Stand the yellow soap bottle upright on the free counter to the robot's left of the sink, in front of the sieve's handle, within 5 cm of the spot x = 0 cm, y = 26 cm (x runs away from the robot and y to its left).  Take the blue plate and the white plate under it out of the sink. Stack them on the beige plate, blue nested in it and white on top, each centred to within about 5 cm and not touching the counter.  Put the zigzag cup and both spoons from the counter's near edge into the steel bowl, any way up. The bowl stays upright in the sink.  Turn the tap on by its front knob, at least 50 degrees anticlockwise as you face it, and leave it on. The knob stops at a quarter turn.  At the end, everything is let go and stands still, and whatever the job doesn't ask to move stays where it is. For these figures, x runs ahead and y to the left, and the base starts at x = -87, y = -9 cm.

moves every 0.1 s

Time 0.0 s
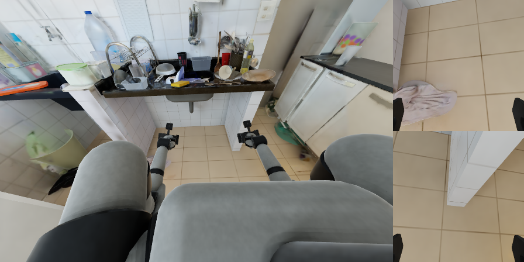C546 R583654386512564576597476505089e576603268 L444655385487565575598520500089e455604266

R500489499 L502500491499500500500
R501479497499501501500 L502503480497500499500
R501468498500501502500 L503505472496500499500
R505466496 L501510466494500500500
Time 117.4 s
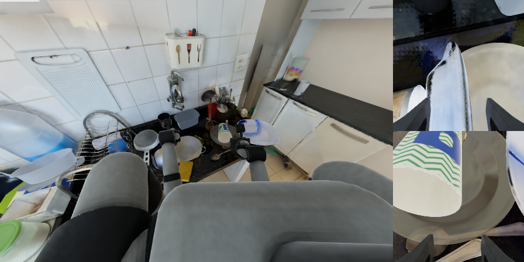C545 R552634356497564577600500504038e553613239 L455636369487574565598500520045e477610261

L501513493496500500500
L501513493496500500500
L501509494
L501506495
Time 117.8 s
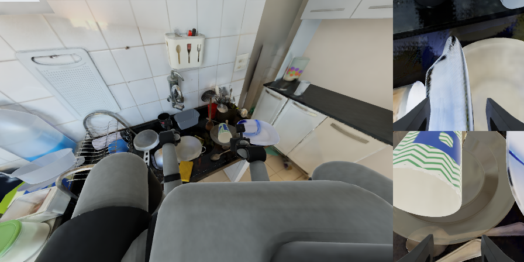C545 R552634356497564577600500504038e553613239 L455638368487576564598501520045e477610261

L500504497
L500502499
hold
hold
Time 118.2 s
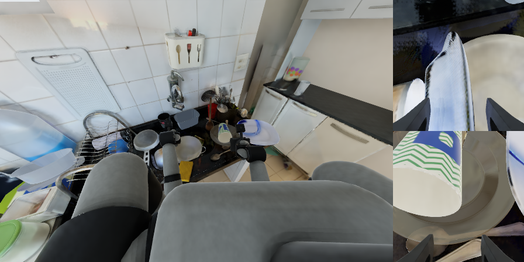C545 R552634356497564577600500504038e553613239 L455639368487576563598501520045e477610260

hold
R500502505499500500500
R500504510498501500500
R500508517496501501500
R501509522495501501500
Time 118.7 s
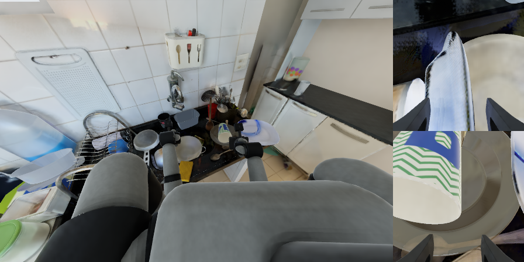C545 R552638361498568574600500503038e552612245 L455639368487577563598501520045e477610260

R501508523497501500500
R499505522
R500506519
R502505519
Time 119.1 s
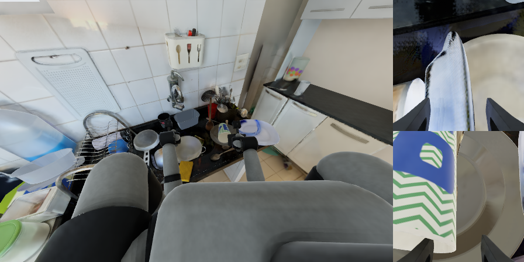C545 R553642368499570571600500502038e551612253 L455639368487577563598501520045e477610260

R500501512500500501461
R498498505500499501461
R498498501500499501476
R499499500500499501494
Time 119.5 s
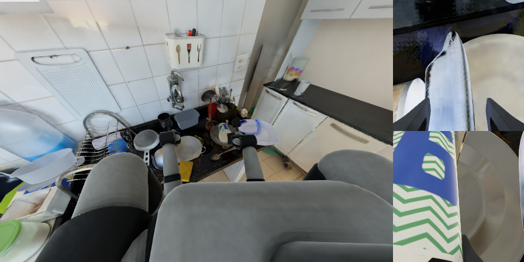C545 R553641371499570572600500502007e551611255 L455639368487577563598501520045e477610260

R499499500500500501494
R499500500500500501494
R501491497499496500494
R503481495497493500494
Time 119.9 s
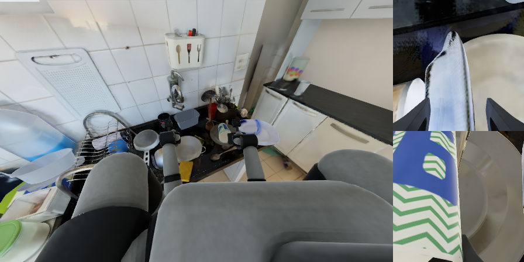C545 R553640370496571570600501505007e554611256 L455639368487577563598501520045e477610260

R507465493495489499494
R508454492494485498494
R507467497498491498494
R504487502501497499494
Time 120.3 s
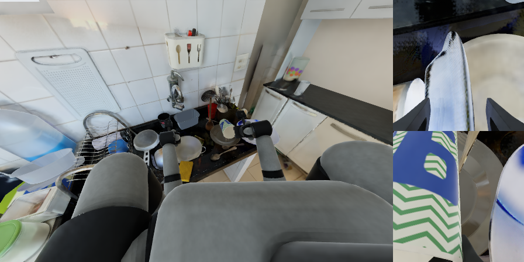C545 R556626368488575565598499519006e566608261 L455639368487577563598501520045e477610260

R499502499
R498504498
R498503498
R498503498
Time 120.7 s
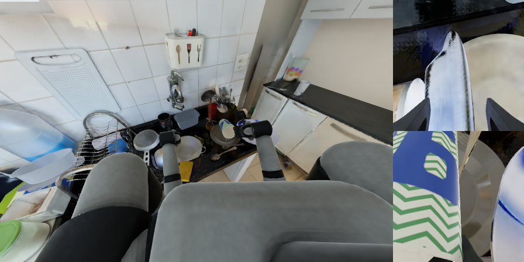C545 R555627368487575565598500519006e566608261 L455639368487577563598501520045e477610260

R499502499
hold
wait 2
R489499500499496499494
R478500500498493499494
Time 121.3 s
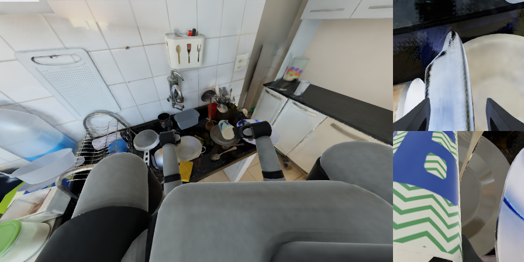C545 R553628367485576563598500522006e567608261 L455639368487577563598501520045e477610260

R466500501497489498494
R464495504498488498494
R466495503498488498494
R467497502498488498494
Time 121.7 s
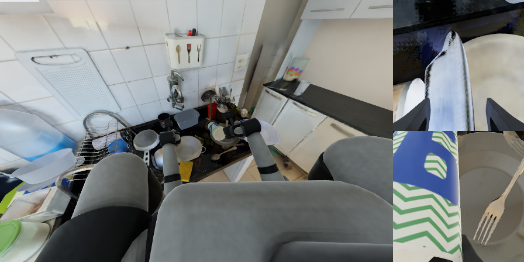C545 R540628368477578558593500536006e568606266 L455639368487577563598501520045e477610260

R465498502498488498494
R466497502498488498494
R466498502498488498494
R465500502498488497494
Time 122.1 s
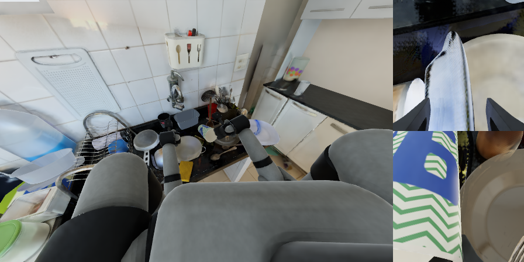C545 R524630368470582549584499554006e569601273 L455639368487577563598501520045e477610260

R466501500498488498494
R467502499498488498494
R465502500499487498494
R466502500499488499494
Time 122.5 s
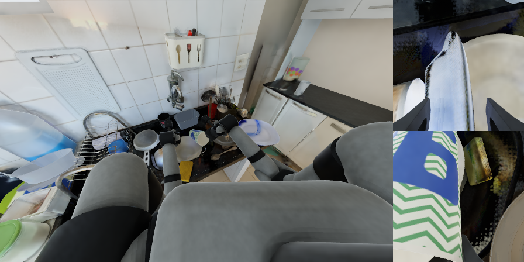C545 R510634366464585540574500568006e569597280 L455639368487577563598501520045e477610260

R468505499499489499494
R468508499499488498494
R470509498499489498494e495486516
R475512500500491499494
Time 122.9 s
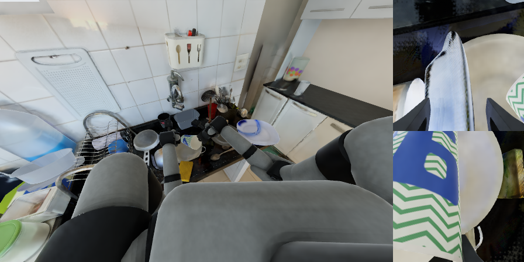C545 R499639364460586531563502578006e567593285 L455639368487577563598501520045e477610260

R476517501501492499494
R482515500500494498494
R486517499500496499494
R488518504502497500494
